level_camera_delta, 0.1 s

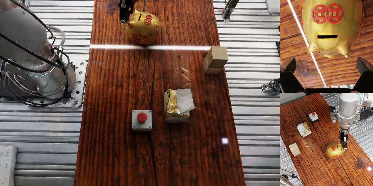R -33 661 635, 8 98 20, -35 22 -91, 93. Camera 803, 0 92 38, 100 0 0

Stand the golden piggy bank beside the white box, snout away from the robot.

R497517493501501500501
